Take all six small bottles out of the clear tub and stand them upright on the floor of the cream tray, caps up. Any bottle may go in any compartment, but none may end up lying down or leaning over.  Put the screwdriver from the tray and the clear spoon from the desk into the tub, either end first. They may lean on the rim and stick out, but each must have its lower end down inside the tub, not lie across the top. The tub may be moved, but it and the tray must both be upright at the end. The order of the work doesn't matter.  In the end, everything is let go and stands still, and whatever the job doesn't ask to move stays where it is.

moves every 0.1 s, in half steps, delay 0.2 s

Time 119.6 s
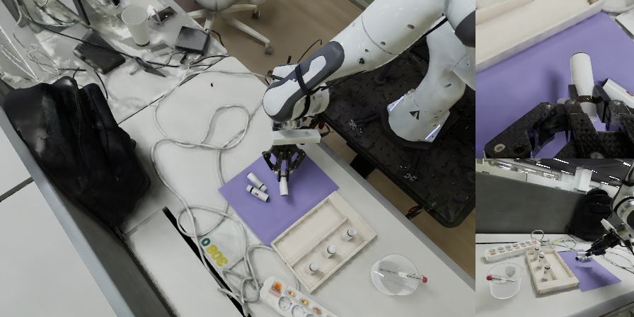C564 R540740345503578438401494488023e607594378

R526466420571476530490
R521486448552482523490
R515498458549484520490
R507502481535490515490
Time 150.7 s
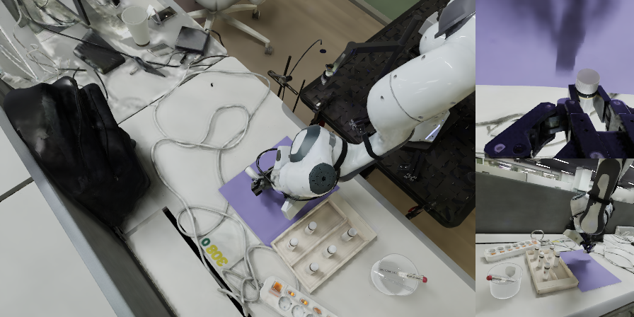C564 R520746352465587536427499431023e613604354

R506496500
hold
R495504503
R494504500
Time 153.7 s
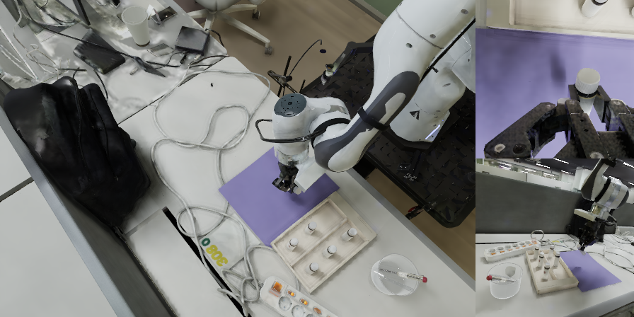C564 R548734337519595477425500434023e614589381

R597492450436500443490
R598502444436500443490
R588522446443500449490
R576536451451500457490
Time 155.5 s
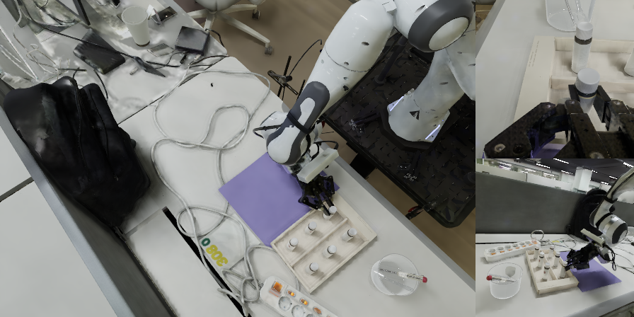C564 R577748324558548434425500434023e589609386

R501496502
R503496503
R505496503
R505498503
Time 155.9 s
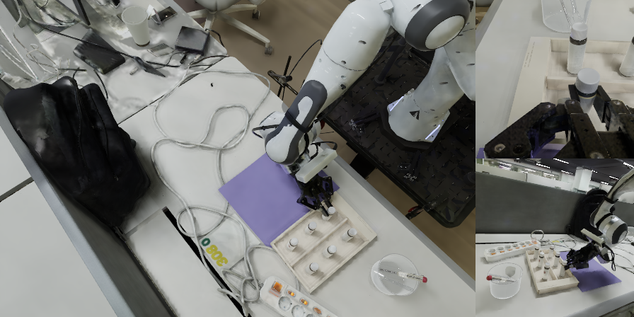C564 R576748323557547432424499435023e588610387

R505498503
R505498505
R503498505
R503498503
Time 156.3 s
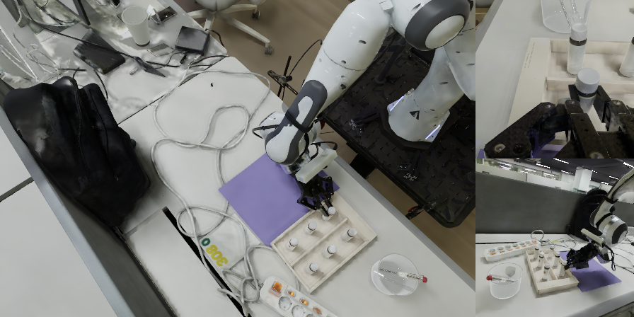C564 R576748323557547433424500435023e588610388

hold
hold
hold
R502496500500500502520
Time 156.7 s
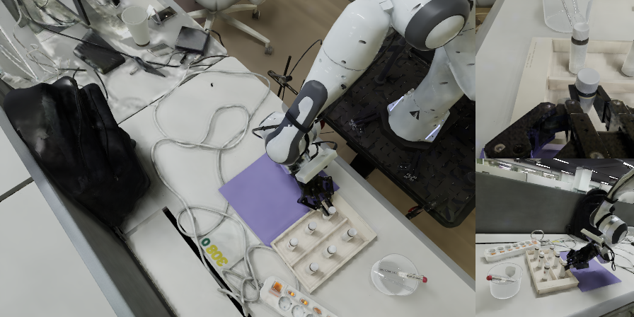C564 R577748324558547433424501435023e588610388

R502496500500500502520
R502496500500500502520
R502496500500500502512
R499488506
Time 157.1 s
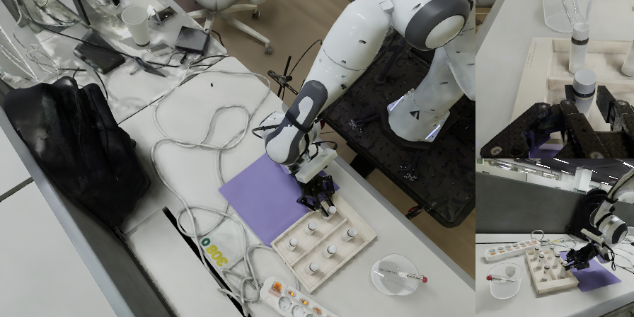C564 R576748324558547433424501435035e588610388

R493478511
R485458519
R478440530
R477432535
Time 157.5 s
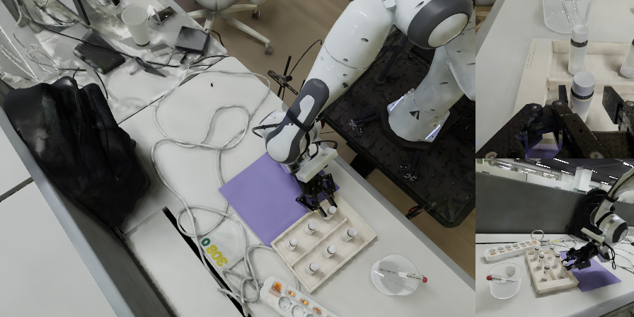C564 R576747324557548433424500435043e589608388

R476428537
R484426533499500496518
R489422528499500496518
R489406526499500496515
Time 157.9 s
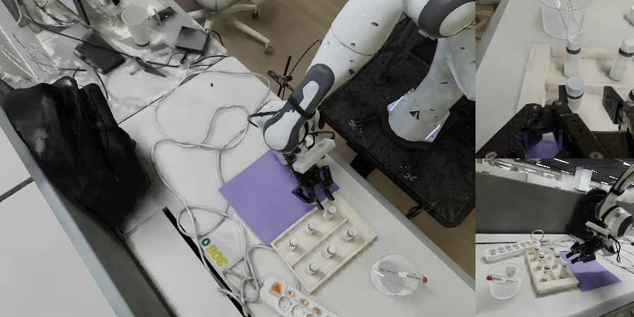C564 R572738328557548433424499435044e594603390

R487390528499500496506
R487398526
R490410524
R495436519
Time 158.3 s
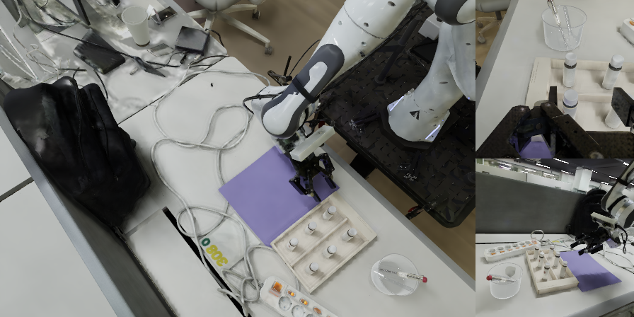C564 R569726331557547433424500435060e599597392

R500458515
R504478509
R504488507
R502494507
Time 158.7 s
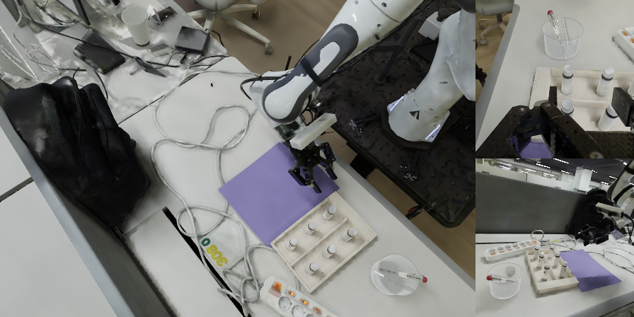C564 R568716333557548433424499435061e605592393

R502494507
R500494506
R499494506
R499494504
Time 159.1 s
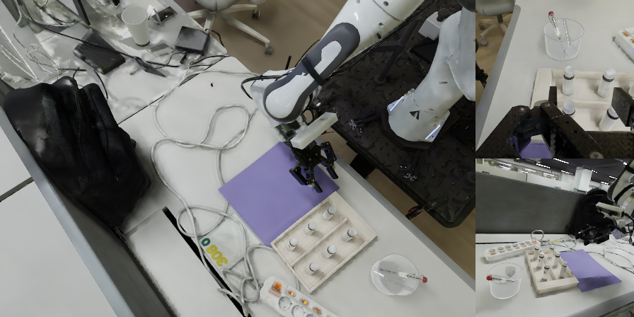C564 R568716333557548433424500435061e606592393

R498496501
R496498499
R496498499
R494500499
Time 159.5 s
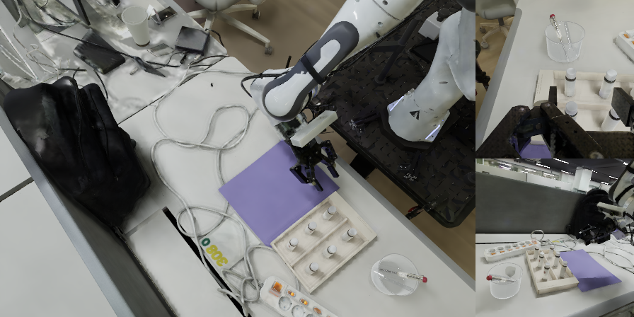C564 R569715334558547433424500435061e606592393

R496500499
hold
hold
hold
hold
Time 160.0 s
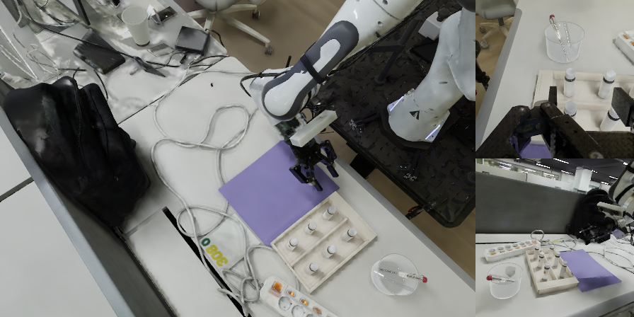C564 R568715334558547433424500435061e606592393

hold
hold
hold
hold
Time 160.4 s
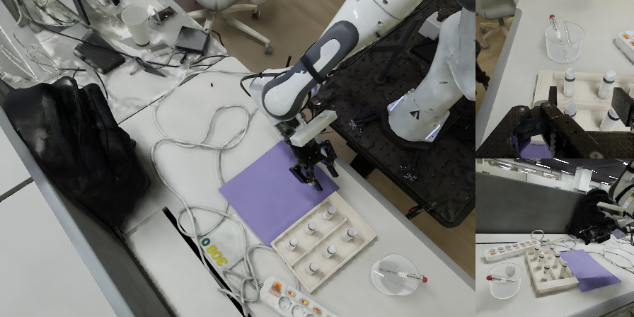C564 R568715334558547433424500435061e606592393

hold
hold
hold
hold
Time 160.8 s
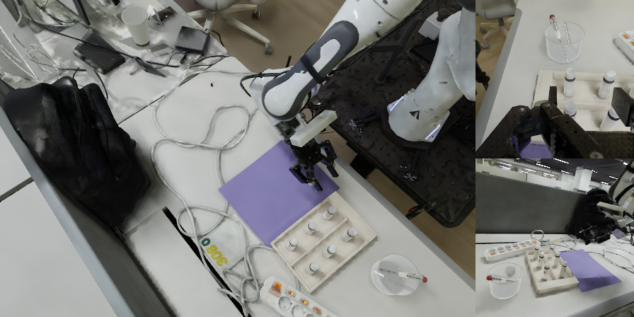C564 R568715334558547433424500435061e606592393

hold
hold
hold
hold
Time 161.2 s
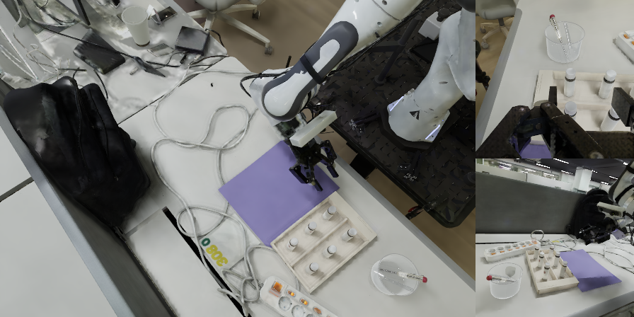C564 R568715334558547433424500435061e606592393

done
